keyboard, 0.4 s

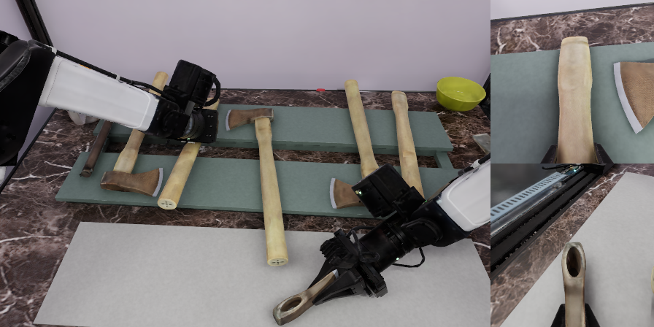R 106 534 257, -81 41 -41, -45 -1 89, 14. L -103 505 630, 8 66 74, 99 2 -13, 29. Camera 562, -1 70 71, 100 1 0

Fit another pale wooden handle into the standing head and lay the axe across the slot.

R> x14 L> d16 r30 s97 k19 q3 l7 x29
